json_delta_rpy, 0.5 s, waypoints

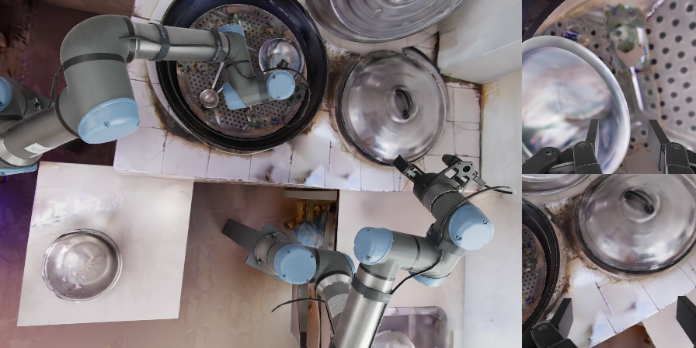R 374 -540 751, 52 1 -85, -1 -100 -2, 88. L 520 -142 396, 41 -1 -91, -91 -1 -41, 44. Camera 3 2 1551, 17 -23 -96, 47 -83 28

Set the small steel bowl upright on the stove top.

{"left": {"position": {"x": 15.0, "y": -1.0, "z": -32.5}, "rotation": {"roll": 0.1, "pitch": 0.6, "yaw": 0.0}, "grip": 0.05}}
